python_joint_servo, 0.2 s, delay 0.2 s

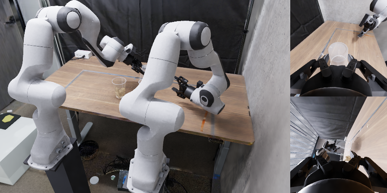R joints -9 33 -24 -132 95 74 -127, 509 -271 159, 50 87 6, 17 -2 -98, 85. L joints -2 26 -18 -114 -73 144 74, 611 -56 162, 18 -75 -63, -97 -24 2, 67. Camera -608 -390 863, 78 21 -59, 26 -97 0
right.servo_j([-0.158, 0.583, -0.417, -2.303, 1.661, 1.298, -2.211])
right.gripper.move(0.085)
left.servo_j([-0.035, 0.457, -0.310, -1.984, -1.276, 2.507, 1.296])
left.gripper.move(0.067)

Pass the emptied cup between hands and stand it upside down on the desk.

left.servo_j([-0.007, 0.545, -0.333, -1.976, -1.363, 2.519, 1.494])
